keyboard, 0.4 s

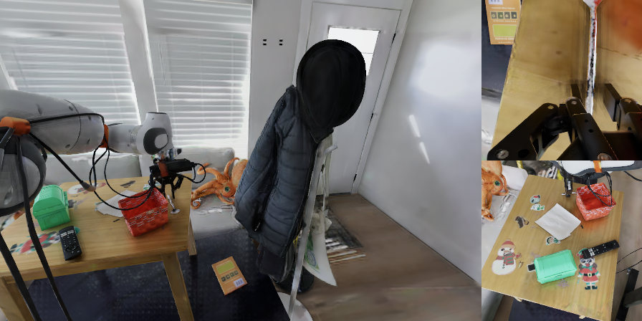R -296 463 692, -1 100 -2, -87 -2 -50, 29. Camera 478, 1 39 92, 100 -1 0

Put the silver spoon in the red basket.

> x29
